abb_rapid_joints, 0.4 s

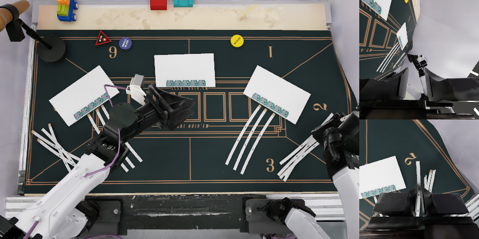R joints -25 75 36 -12 13 18, 267 -459 70, 46 -48 -75, -73 -68 -1, 8. L joints -32 87 44 26 22 -99, 320 -10 213, 53 -79 -30, 40 -8 91, 45. Camera 209 17 813, 12 -1 -99, -1 -100 1
T_ROB_R: MoveAbsJ [-25.0,74.8,35.5,-11.7,13.3,18.1], vmax, fine, tool0;
T_ROB_R: g_MoveTo 8.4;
T_ROB_L: MoveAbsJ [-32.3,87.2,43.8,26.3,21.5,-99.0], vmax, fine, tool0;
T_ROB_L: g_MoveTo 45.0;

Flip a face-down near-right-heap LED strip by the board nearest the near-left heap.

T_ROB_R: g_MoveTo 1.0;
T_ROB_L: MoveAbsJ [-33.8,88.5,46.3,28.8,25.2,-101.9], vmax, fine, tool0;
